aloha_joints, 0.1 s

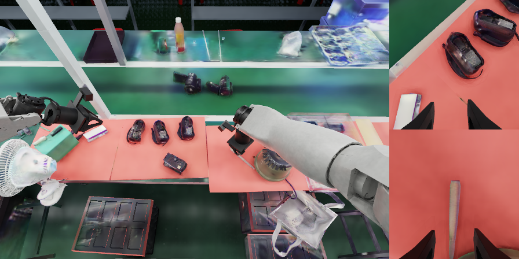R joints -69 -51 106 72 -48 -54 30, 587 -380 44, -6 -7 -100, 73 -69 0, 36. L joints 64 54 -91 -97 72 34 0, 624 163 187, 42 -42 -81, -70 -71 0, 31. Camera 229 -206 766, 53 2 -85, 3 -100 0
[1.120, 0.948, -1.581, -1.692, 1.252, 0.602, -0.008, 0.35, -1.200, -0.890, 1.859, 1.255, -0.830, -0.945, 0.532, 0.40]

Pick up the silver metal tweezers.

[1.123, 0.944, -1.580, -1.690, 1.258, 0.612, -0.010, 0.35, -1.206, -0.882, 1.872, 1.241, -0.822, -0.948, 0.554, 0.40]
